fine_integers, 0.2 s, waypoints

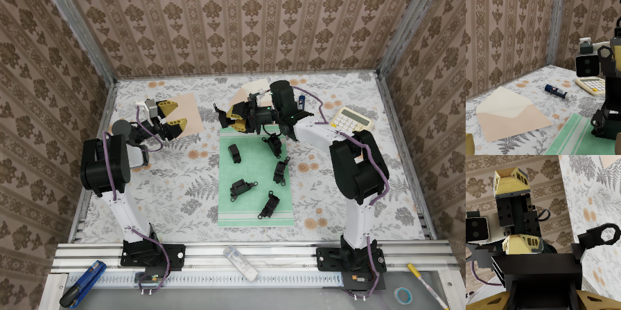R 394 59 187, 6 97 -24, -21 -22 -95, 31. L 417 234 188, 49 -87 10, -87 -48 13, 77. Camera -146 -2 943, 47 6 -88, 3 -100 -5
39396,5932,18684,-17936,2393,947,3131,41675,23390,18833,15107,-7544,15470,7689

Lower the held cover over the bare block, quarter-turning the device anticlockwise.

38634,5852,17082,-19592,4789,711,0,41937,23914,18980,15011,-7647,15610,7744
